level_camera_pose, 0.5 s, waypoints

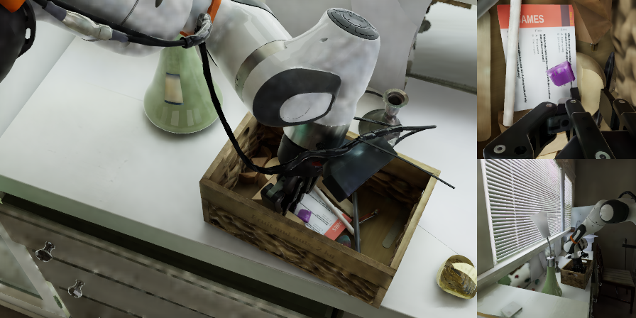R 70 847 492, -20 96 -21, -66 -29 -70, 25. Camera 879, 0 82 58, 100 0 0
R517712373480596479434471430025

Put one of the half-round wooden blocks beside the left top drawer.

R513683379478596483421473446000
